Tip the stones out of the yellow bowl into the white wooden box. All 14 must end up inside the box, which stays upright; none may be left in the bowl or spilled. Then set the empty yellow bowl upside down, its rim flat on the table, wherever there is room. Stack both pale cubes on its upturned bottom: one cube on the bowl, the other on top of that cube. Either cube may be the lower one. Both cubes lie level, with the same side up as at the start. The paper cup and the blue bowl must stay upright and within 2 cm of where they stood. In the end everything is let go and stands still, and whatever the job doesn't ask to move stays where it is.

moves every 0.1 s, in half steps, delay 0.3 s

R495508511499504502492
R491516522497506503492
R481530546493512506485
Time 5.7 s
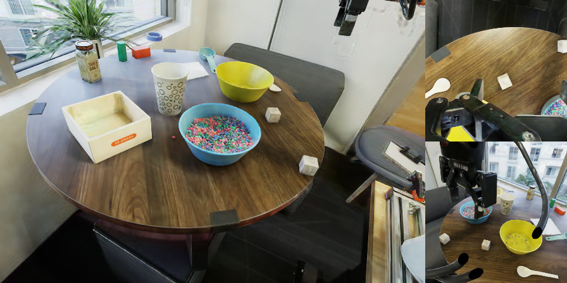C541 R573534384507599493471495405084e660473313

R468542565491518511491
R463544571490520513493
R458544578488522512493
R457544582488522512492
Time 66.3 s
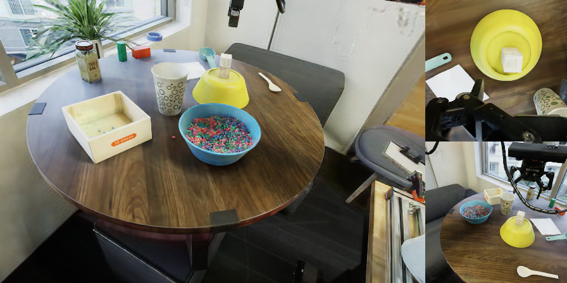C541 R518544412500600500497500400083e604494333

hold
hold
hold
hold
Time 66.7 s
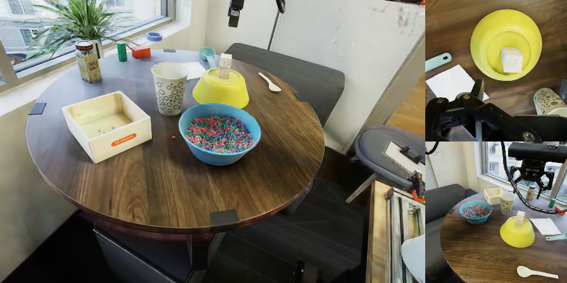C541 R518544412500600500497500400083e604494333

hold
hold
hold
hold
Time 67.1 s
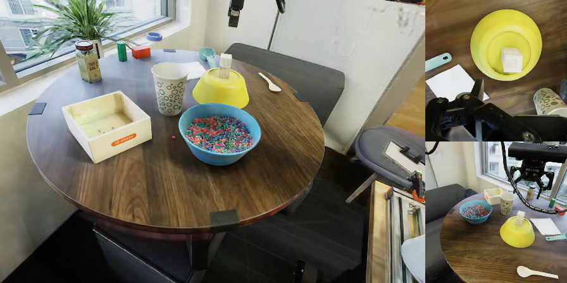C541 R518544412500600500497500400083e604494333

done
